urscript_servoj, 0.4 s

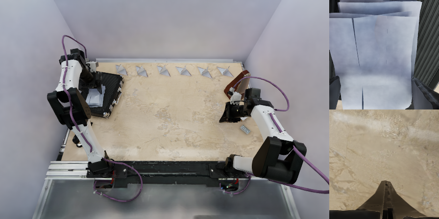R joints -13 76 50 -47 -28 -10, 245 -285 93, 34 39 -85, 10 -92 -38, 0. L joints 15 121 112 -68 2 13, 412 423 117, 20 3 -98, 3 -100 -3, 69. Camera -106 21 856, 48 0 -88, 0 -100 0
servoj([-0.2194, 1.3194, 0.8667, -0.8125, -0.4857, -0.1687]) # right
rq_move(255) # right
servoj([0.2654, 2.1164, 1.9583, -1.1933, 0.0268, 0.2333]) # left
rq_move(51) # left

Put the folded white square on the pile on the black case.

servoj([0.2674, 2.1174, 1.9334, -1.1564, 0.0639, 0.2499]) # left
rq_move(69) # left
